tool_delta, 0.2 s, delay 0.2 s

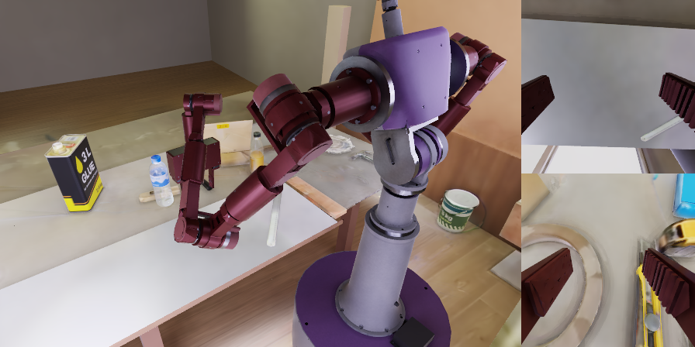R 154 713 1431, -43 74 52, 79 2 62, 59. L -207 645 897, -1 100 -2, 78 2 63, 92. Camera 804, 0 55 84, 100 0 0

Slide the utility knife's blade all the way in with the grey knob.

R451551477488500509495
